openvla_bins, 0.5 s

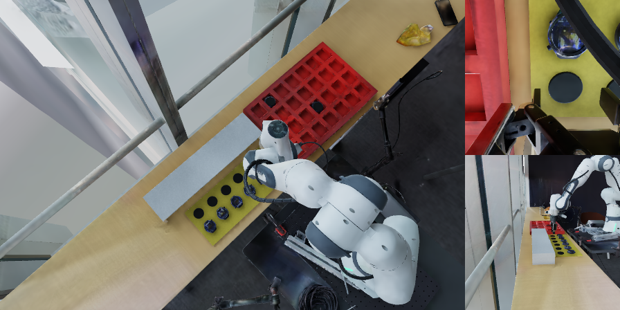R 139 0 1481, -3 26 97, -73 66 -20, 67. Camera 1466, 1 -28 -96

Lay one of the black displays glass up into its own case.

125 128 138 128 128 127 192
